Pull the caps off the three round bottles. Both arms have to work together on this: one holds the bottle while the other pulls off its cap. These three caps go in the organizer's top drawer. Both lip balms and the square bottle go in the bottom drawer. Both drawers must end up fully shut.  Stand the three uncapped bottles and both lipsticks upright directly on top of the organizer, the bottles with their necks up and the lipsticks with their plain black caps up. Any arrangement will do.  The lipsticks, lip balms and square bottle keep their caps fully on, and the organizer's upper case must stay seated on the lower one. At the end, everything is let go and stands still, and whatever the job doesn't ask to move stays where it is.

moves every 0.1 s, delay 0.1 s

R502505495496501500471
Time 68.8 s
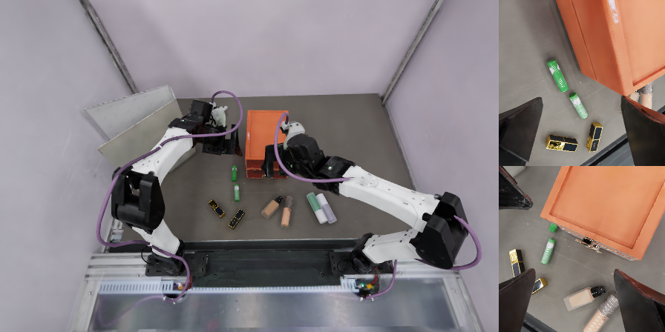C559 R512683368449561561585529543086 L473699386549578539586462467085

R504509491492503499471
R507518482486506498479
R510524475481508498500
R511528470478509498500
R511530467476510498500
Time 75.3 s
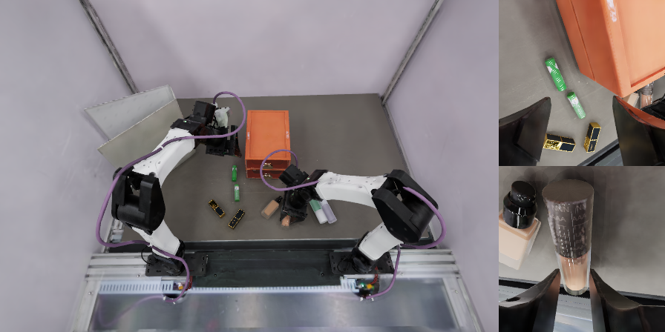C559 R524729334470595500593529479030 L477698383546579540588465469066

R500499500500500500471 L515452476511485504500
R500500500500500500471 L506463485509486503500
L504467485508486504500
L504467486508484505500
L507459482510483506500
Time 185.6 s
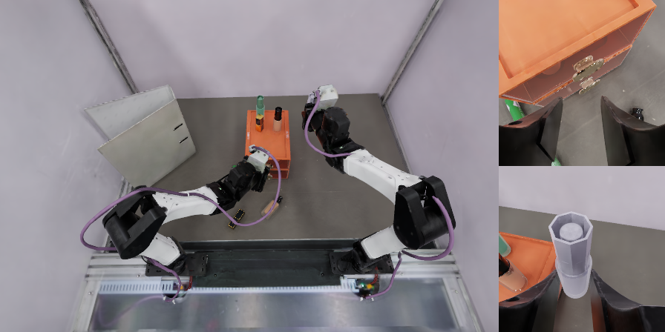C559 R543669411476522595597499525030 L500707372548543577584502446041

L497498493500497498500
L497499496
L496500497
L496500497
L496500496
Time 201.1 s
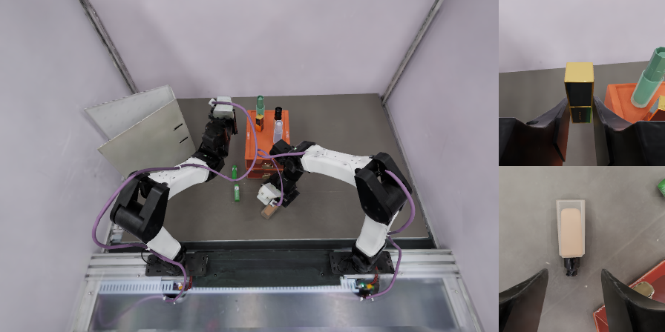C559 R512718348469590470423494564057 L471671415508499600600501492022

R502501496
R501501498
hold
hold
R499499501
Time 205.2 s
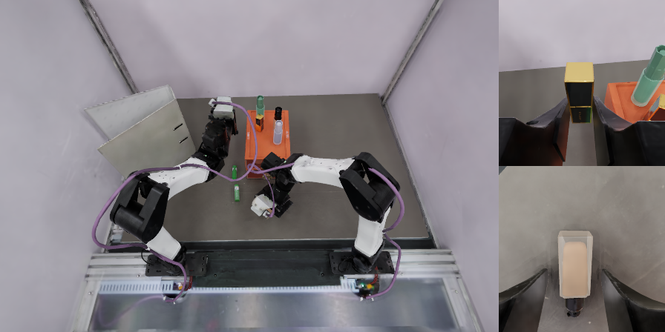C559 R507728342470590468422496562047 L471672415508499600600501492022

R501500500500499500460
R501500500500499500468
R501500500500499500468
R501500500500500500468
hold
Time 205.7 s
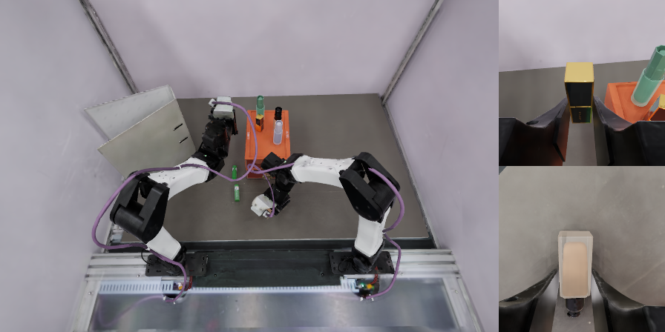C559 R507728342470590468422496562033 L471672415508499600600501492022

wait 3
R504492503 L508502492502501502490
R507485506 L516504484503503503490
R513474509500501500490 L525505474505504504490
R519463512500504499490 L532501469507505505490
R519454516501505500490 L529495470509504505490
R520446518503509502490 L527489475509503504490
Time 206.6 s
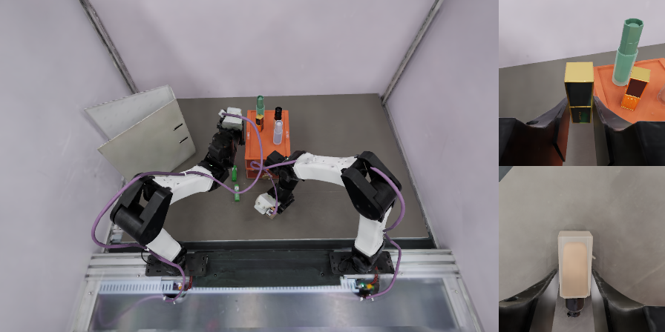C559 R512726343473590465423502563033 L480677406516500599599505484022

R523444516504512501490 L526485480508503503490
R529446512503514500490 L528484482507504503490
R523456508502512499490 L520487488506503502490
R523456509502513499490 L517494498502503499490
R524455509502515498490 L515500507498503496490
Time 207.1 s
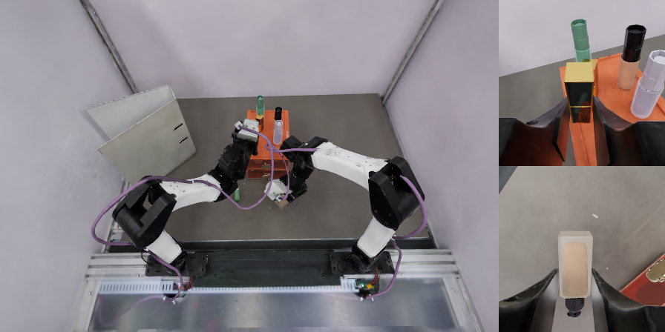C559 R521712347469590469431501573033 L492675398526495596596509474022

R528450511502517498490 L520506512495505494490
R523454510503515498490 L519507512495505495490
R523453509503515498490 L516518511494505497490
R524453507502515497490 L511526508495503498490
R528449508502518497490 L509530507495502499490
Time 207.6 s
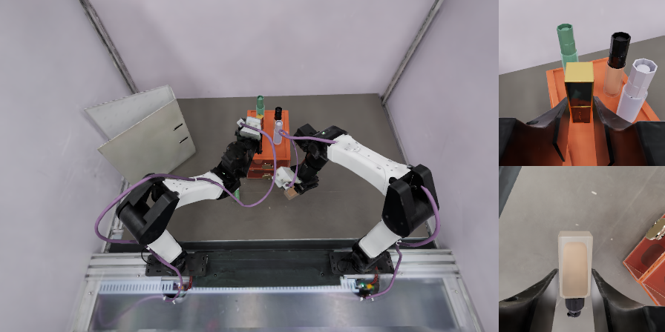C559 R529700350465590473445504583033 L497676399531496595595503469022

R524455508503515497490 L507526506497501499490
R523453506503516498490 L505518505
R523452505502517497490 L503511504
R526447508502520498490 L502507504
R521456507504516498490 L502508504
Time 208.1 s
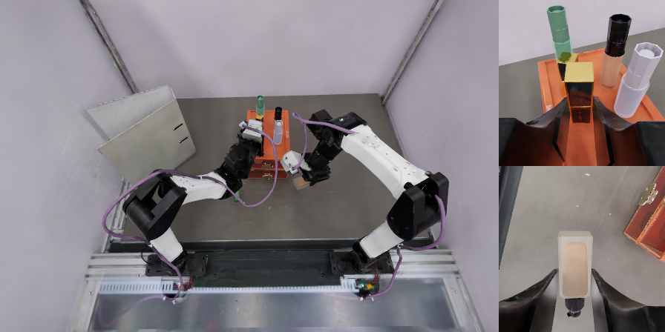C559 R536686354463591480462505592032 L499680400532498595595501468022

R521457507503517499490 L502510503
R522457508502520499490 L501510503
R520458511503519499490 L501510503
R519465521503523500490 L500513502
R515477526501525501490 L500517502
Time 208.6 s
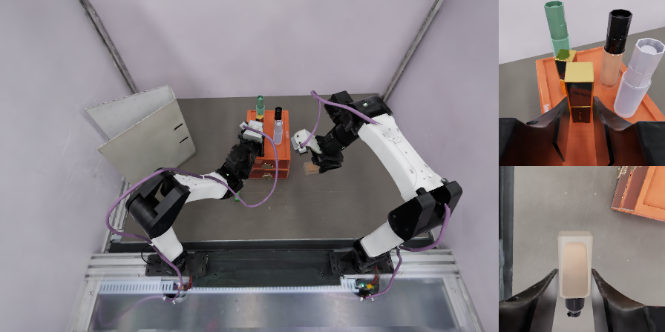C559 R542673359458590490481502598032 L499683401532499595595501468022

R511495533500525503490 L499517501
R506508541501523504490 L500514500
R501517544503521505490 L500508500
R496525543503517506490
R494529542504515506490
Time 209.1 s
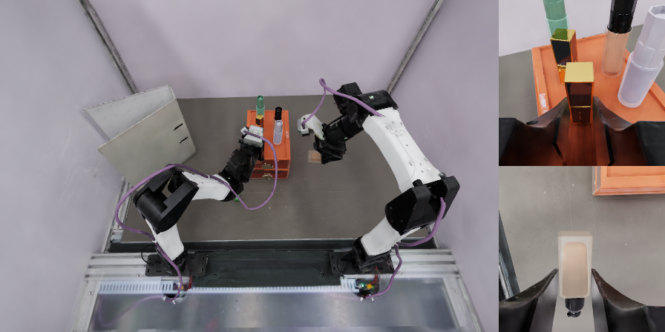C559 R546678369456590497506506600032 L499689401532499595595501468022

R492527542505513507490
R492518536506511506490
R492514533506509506490
R493510530506508506490
R494510526505507506490
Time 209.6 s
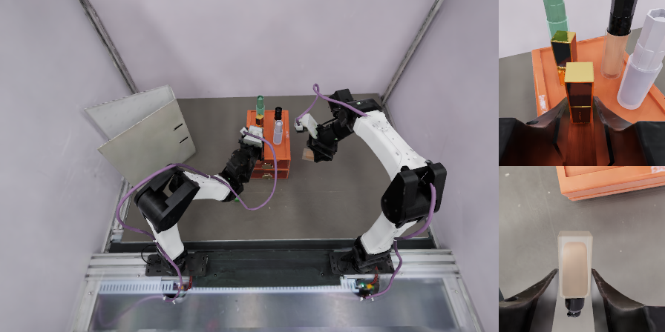C559 R544689378453588502516507598032 L499689401532498595595501468022

R495509524504507505490
R495506521504506505490
R495503519504505504490
R496502517504504504490
R497501516504504504490
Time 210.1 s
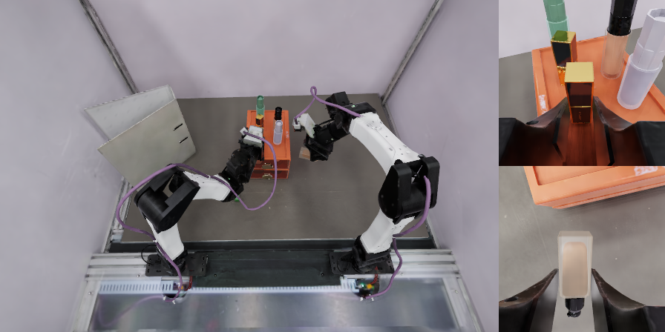C559 R543694382451587504521507598032 L499689401532498595595501468022

R497502515504504504490
R498502515504504504490
R498499514504504503490
R498497513504503503490
R498495511503503503490
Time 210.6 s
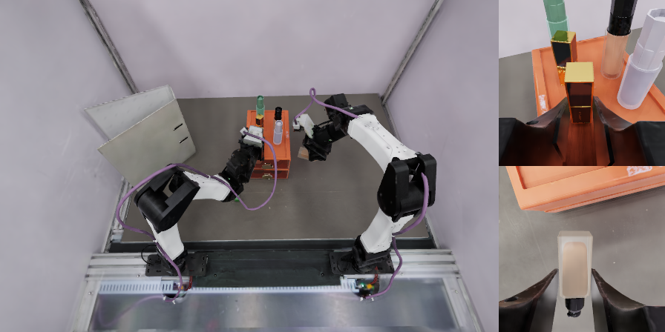C559 R543697384450586506523507597032 L499689401532498595595501468022

R498494510503502503490
R499494509503502502490
R499494509503502502490
R499493508503502502490
R499494507503501502490
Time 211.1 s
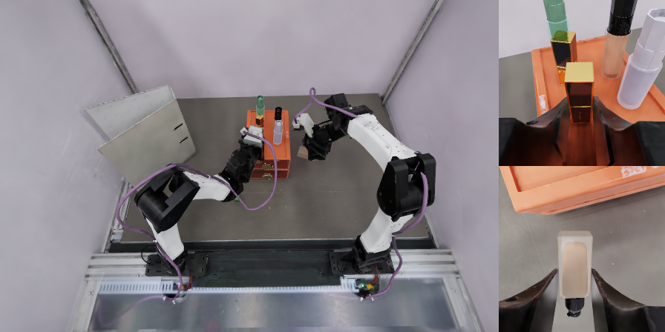C559 R542697385449586507524507597032 L499689401532498595595501468022

R499494505503501501490
R499495504
R499496502
R499496501
R500496501
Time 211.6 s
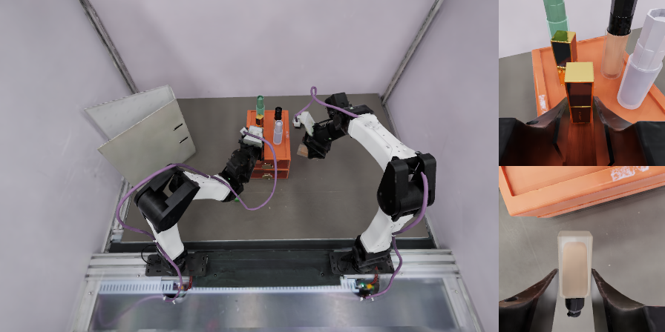C559 R542697387448585509525505597032 L499689401532498595595501468022

R500496500
R500496500
R500496500
R500496501
R500497501
R500497501
R500497500
R501498500
R501498500
R501498500
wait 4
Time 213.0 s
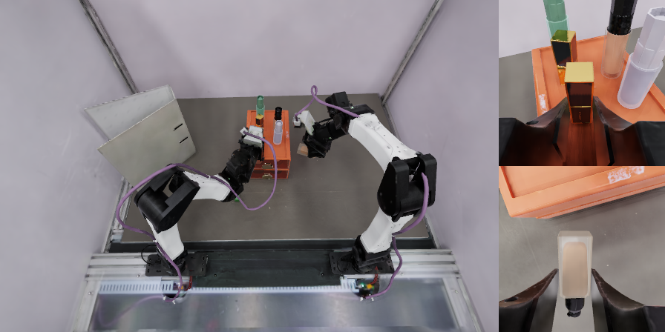C559 R542696387448585510525504597032 L499689401532498595595501468022

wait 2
L500499500500500500540
L500500500500500500540
L500500500500500500540
L500500500500500500507
hold
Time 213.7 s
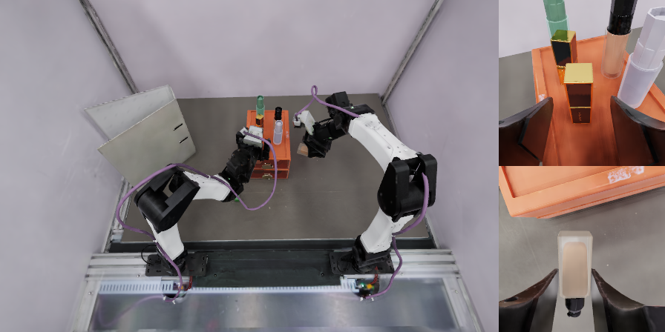C559 R542696387448585510525504597032 L499689401532498595595501468063

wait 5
L498495494
L495490487
L491485474
L488476464
L491472468
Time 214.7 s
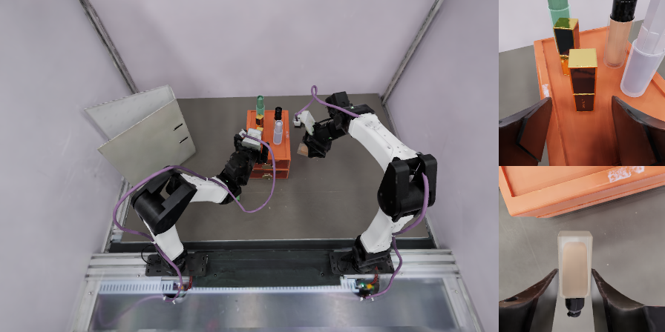C559 R542696387448585510525504597032 L496689395532501595595502468064

L495473466498498497500
L497480465493496499500
L497487461490496500500
L498498458489495501500
L498512460488493502500
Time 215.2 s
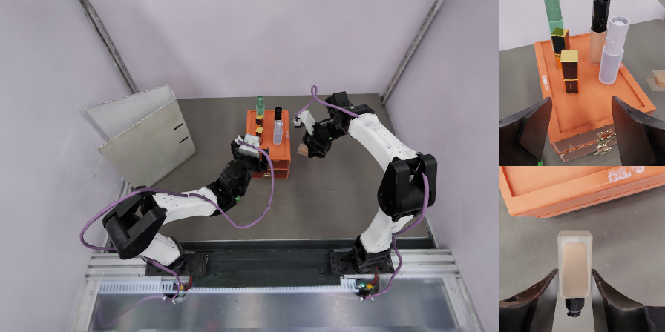C559 R542696387448585510525504597032 L497679381533503594594497467064

L499523461487492503500
L499533464487492504500
L497535468489491503500
L496535471491490502500
L498540476491490502500
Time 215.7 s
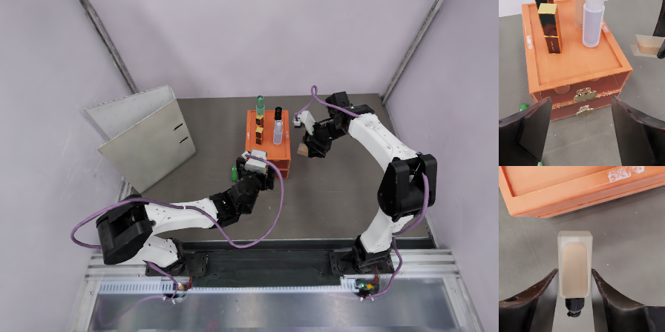C559 R542696387448585510525504597032 L500687368529516594596496471064

L500546480491490503500
L499548483491490504500
L500548488492490504500
L502546493493489504500
L503543498493489503500
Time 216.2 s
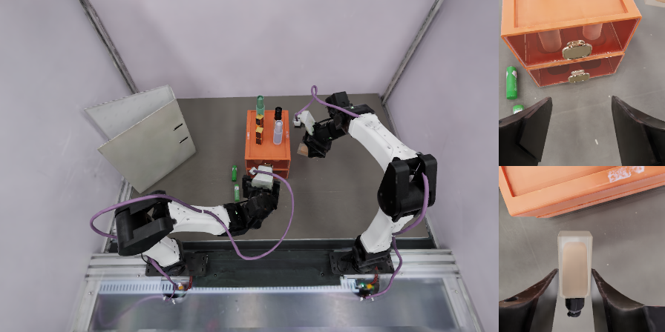C559 R542696387448585510525504597032 L502705360521528594598497479064

L506537510493488502500
L508529519494488501500
L508525525495488501500
L503517530496490502500
L500510528497493502500
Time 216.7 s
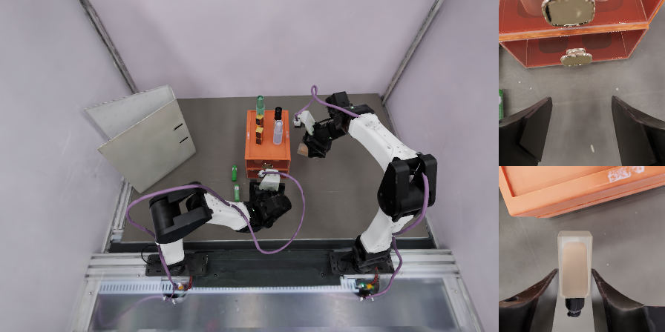C559 R542696387448585510525504597032 L504723365507539592600501492064

L501503525498496502500
L504499519
L505500511
L503500505
L503499502
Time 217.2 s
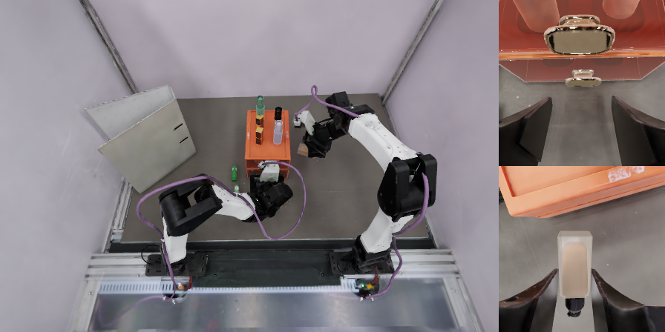C559 R542696387448585510525504597032 L504724371503540591600500496064

L503498502
L503497507
L503497511
L503498513
L502499513
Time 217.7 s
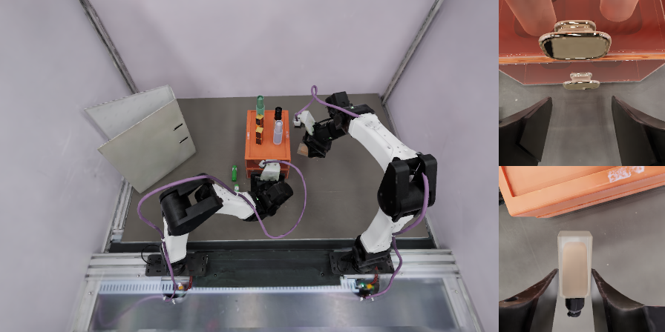C559 R542696387448585510525504597032 L504724373503541591600501496064

L503499509
L505497509
L506495510
L506495511
L505495509
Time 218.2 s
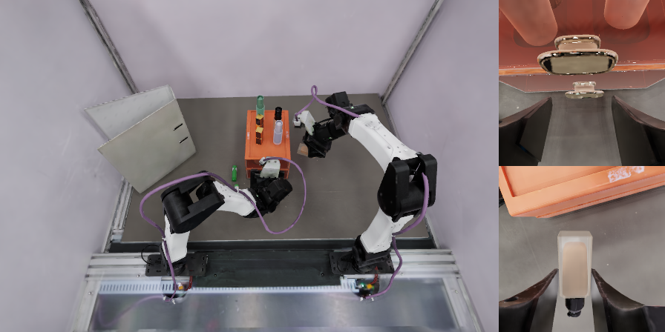C559 R542696387448585510525504597032 L503725375503542591600503496064

L505495506
L505495505
L506495504
L506495504
L505496504
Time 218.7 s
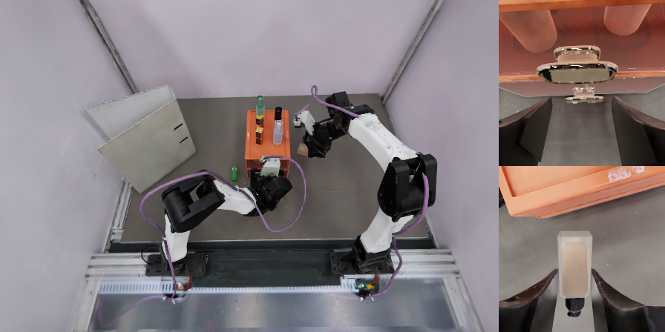C559 R542696387448585510525504597032 L504724376503541591600503495064

L502497503
hold
hold
hold
hold
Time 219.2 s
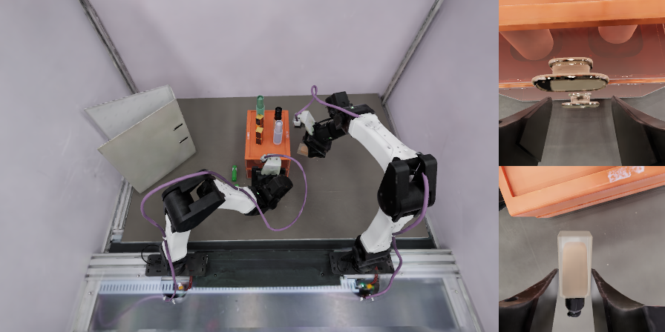C559 R542696387448585510525504597032 L505724377503541591600502495064

hold
L499500499499500500460
L498500499499499500460
L498500499499499500460
L499500499499499499462
L499500499499499499462
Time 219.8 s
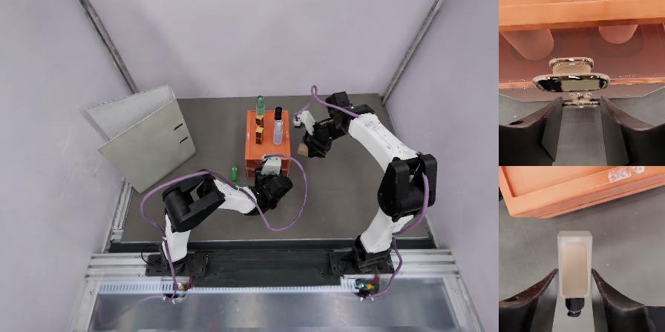C559 R542696387448585510525504597032 L505724377503541591600502495039

L499500499499499500462
L498500494
L498500488
L497501474
L495501460
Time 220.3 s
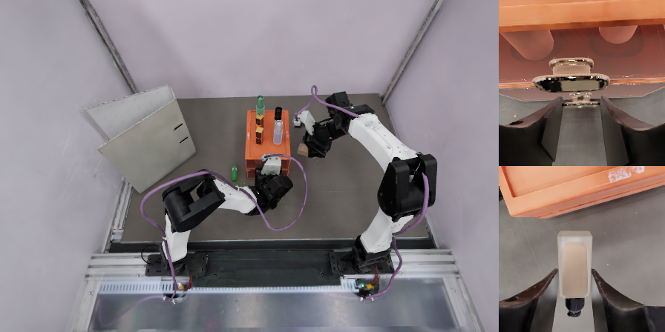C559 R542696387448585510525504597032 L505724377503541591600502495039

L494501463
L492501458
L492501457
L492501463
L491501461
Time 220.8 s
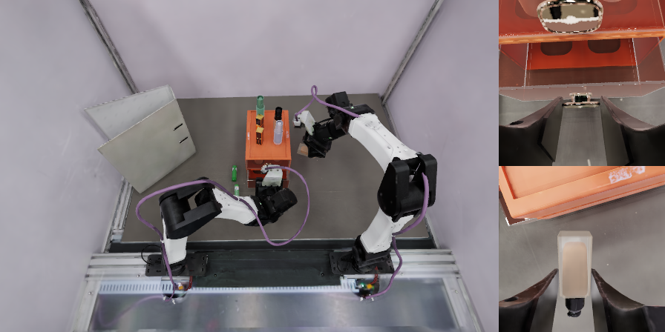C559 R542696387448585510525504597032 L505724365503541591600503496039

L491501463
L491501463
L491501471
L491501476
L491501478
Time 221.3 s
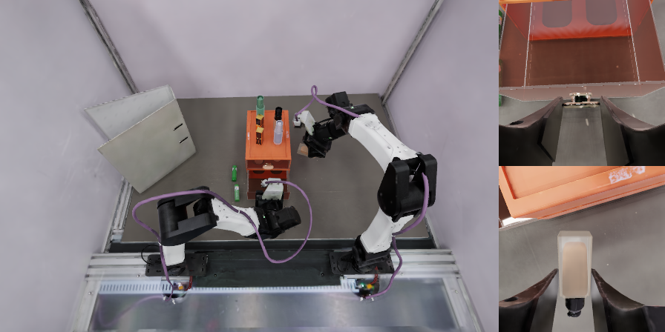C559 R542696387448585510525504597032 L505723353503541591600503496039

L491501479
L491501481
L492501483
L492501485
L492501485
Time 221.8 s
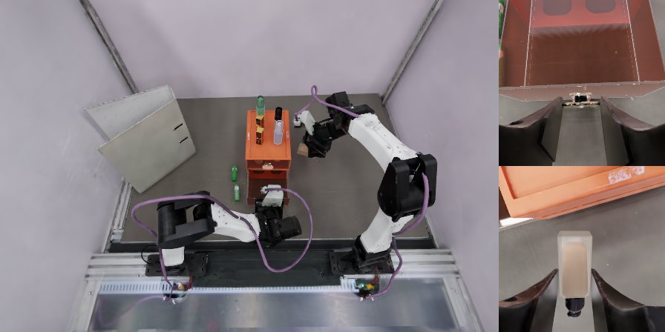C559 R542696387448585510525504597032 L504723348503541591600503496039

L492501486
L492501488
L492501491
L492501494
L492501496
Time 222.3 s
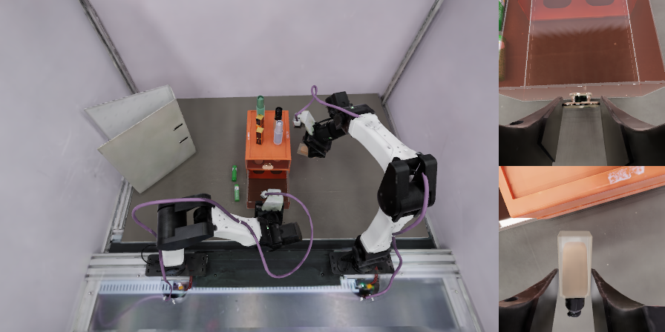C559 R542696387448585510525504597032 L504723345503541591600502496039

L493501496
L493501496
L493501497
L493501499
L494501500
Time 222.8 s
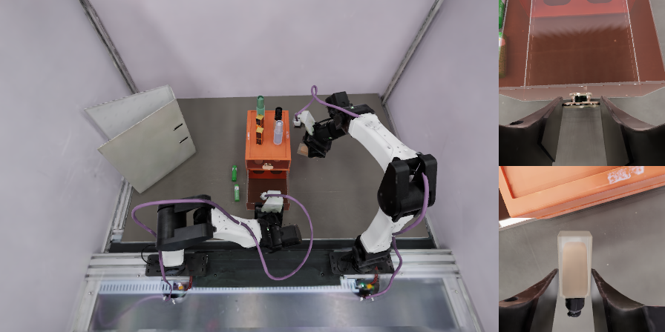C559 R542696387448585510525504597032 L504723343503541591600502495039

L495501500
L495501501
L496501502
L497501502
L497501502
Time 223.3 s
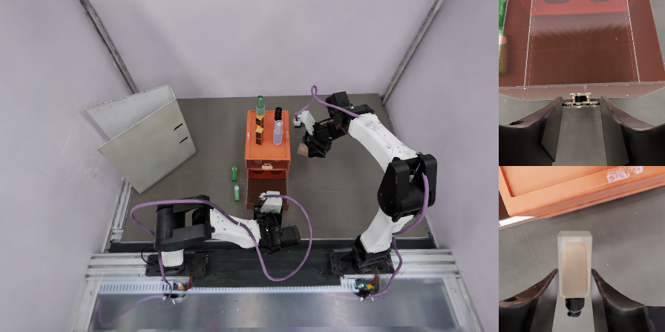C559 R542696387448585510525504597032 L503723343503541591600502495039

L498501502
L498500502
L498501502
L498501502
L508490503504499494527
L517480504506498489527
L517481504506498489525
L518480503506500491500
L510489492503502498500
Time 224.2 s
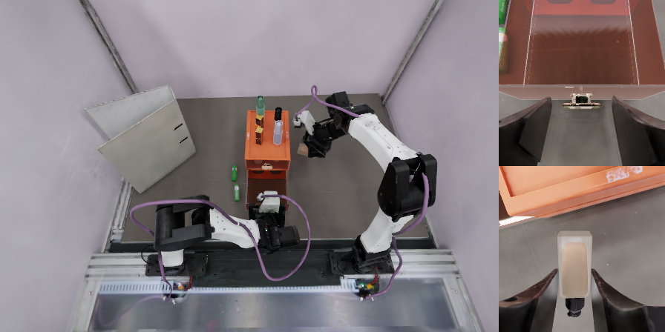C559 R542696387448585510525504597032 L503723343503540591600498498065

L501498482500503504500
L498501479500503507500
L489493476497503506500
L481484477495503503500
L477477478493502500500
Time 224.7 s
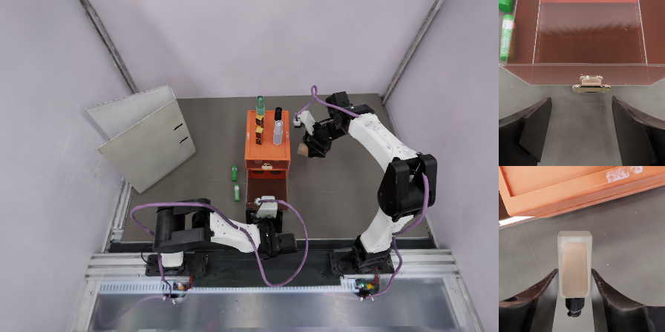C559 R542696387448585510525504597032 L498724338500542591600501499065

L467468483488503498500
L458465489485503498500
L452465501481504499500
L451465512479505501500
L461472519479507503500
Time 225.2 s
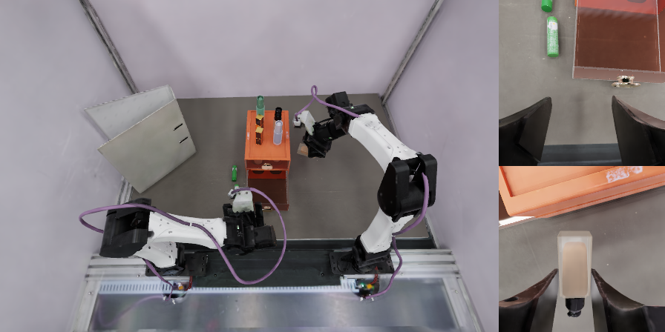C559 R542696387448585510525504597032 L483711337502553585599489504065

L472480518480512506500
L482487516481515507500
L492486520481517505500
L499478526483517500500
L503474530485517497500
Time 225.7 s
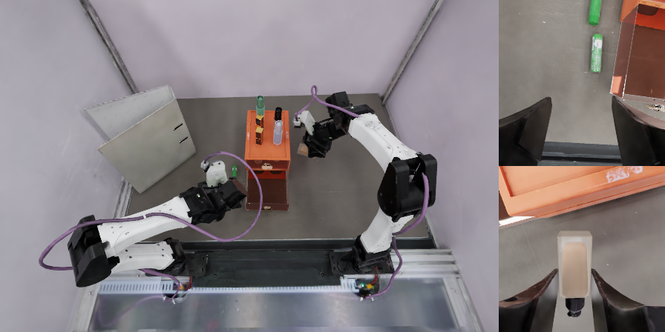C559 R542696387448585510525504597032 L466705347497571570599491514065

L507479533485518497500
L509485536484519497500
L511489539484519496500
L514495541484519495500
L518500541485519495500
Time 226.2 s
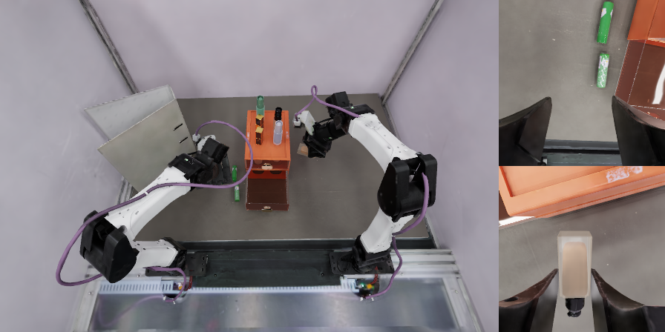C559 R542696387448585510525504597032 L461701360501585553598490516065

L520505541486519495500
L523515535488518496500
L524522530491517497500
L525525525493516498500
L523516520497514497500
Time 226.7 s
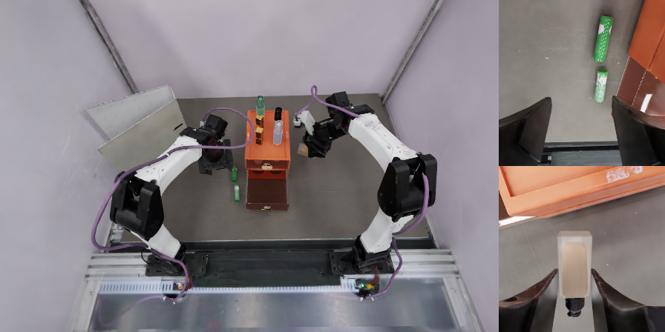C559 R542696387448585510525504597032 L463711372504595531599492511065

L523511520500513497500
L522507518503512497500
L523508519504512497500
L524509518504511497500
L523507517504511497500
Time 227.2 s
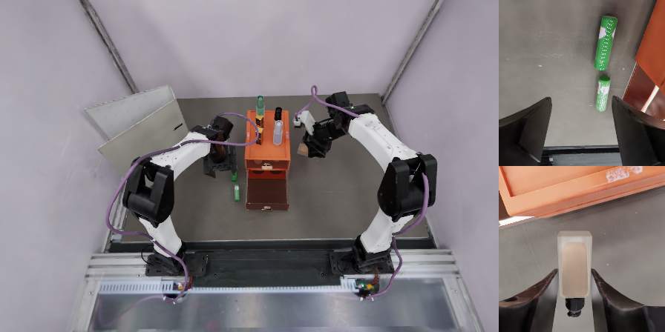C559 R542696387448585510525504597032 L464718373503597524599495510065

L523505517505511497500
L524503516505511497500
L523503516505511497500
L522504516505511497500
L521504517505510497500
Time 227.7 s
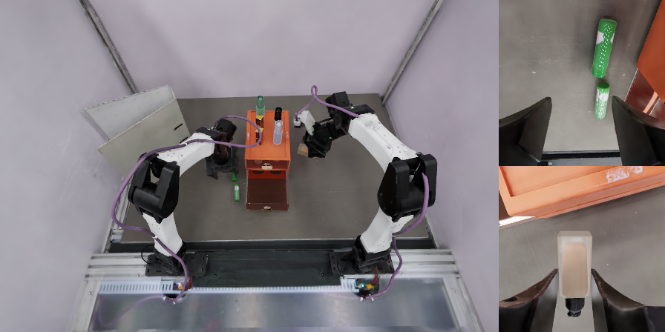C559 R542696387448585510525504597032 L465722373502597522600496508065

L520501517505510497500
L520498516506510497500
L519496515506510497500
L519494516506510496500
L519494516506510497500
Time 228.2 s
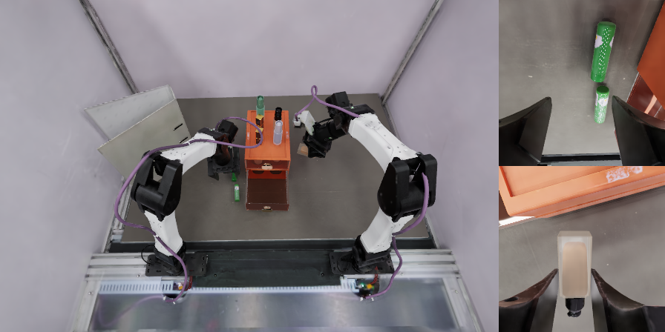C559 R542696387448585510525504597032 L466724373502598522600496508065

L518494515506510497500
L517495514506509497500
L511497508504507498500
L505499504501504498500
L502500501
